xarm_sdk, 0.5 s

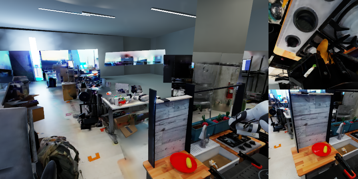R 594 -591 158, 29 -36 -89, 78 62 0, 21. Camera 12 705 841, 89 -38 -23, -39 -92 0
arm.set_servo_cartesian([593.9, -590.8, 157.9, -180.0, 27.7, 128.7])
arm.set_gripper_position(208)

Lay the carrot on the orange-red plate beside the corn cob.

arm.set_servo_cartesian([593.7, -587.7, 164.5, -180.0, 27.8, 128.6])
arm.set_gripper_position(0)
